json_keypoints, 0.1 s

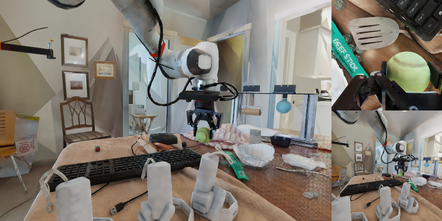R 745 26 88, 4 2 -100, -26 96 1, 63. Camera 186 -389 246, 65 75 -9, 76 -65 2
{"arm": {"points": [740.6, 23.3, 208.3, 756.2, -14.5, 88.1, 734.3, 65.6, 88.8]}}

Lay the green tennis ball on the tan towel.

{"arm": {"points": [742.7, 25.2, 207.3, 753.8, 6.2, 87.4, 742.7, 47.5, 87.5]}}
